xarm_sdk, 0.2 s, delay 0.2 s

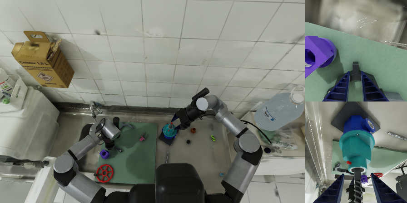R 428 -77 186, -9 50 -86, -98 -19 -1, 51. L 357 349 55, -5 26 -97, 98 21 1, 23. Camera 58 50 1170, 48 0 -88, -2 -100 -1
right.set_servo_cartesian([428.1, -77.5, 185.5, -179.4, 30.7, -78.5])
right.set_gripper_position(420)
left.set_servo_cartesian([356.8, 348.9, 54.8, 179.6, -15.0, 102.0])
left.set_gripper_position(186)

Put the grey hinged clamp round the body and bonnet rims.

right.set_servo_cartesian([428.3, -77.6, 185.3, -179.4, 30.7, -78.5])
right.set_gripper_position(421)
left.set_servo_cartesian([356.3, 351.2, 45.8, 179.7, -15.1, 102.1])
left.set_gripper_position(190)
